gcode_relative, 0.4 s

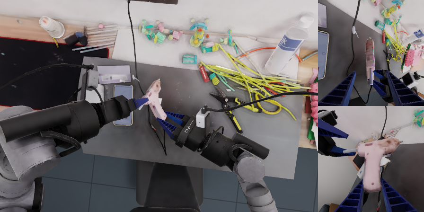R 276 12 116, 51 84 -17, 54 -47 -70, 35. L 321 80 183, 31 -58 -76, 19 -74 64, 65. Camera 307 -6 699, 0 5 -100, 0 -100 -5

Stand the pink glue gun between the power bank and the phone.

T1 G91 G1 X0.0 Y0.0 Z0.0 A0.0 B0.0 C0.0 S0.0
T2 G91 G1 X8.9 Y-17.3 Z-24.2 A-0.3 B0.1 C0.1 S55.7
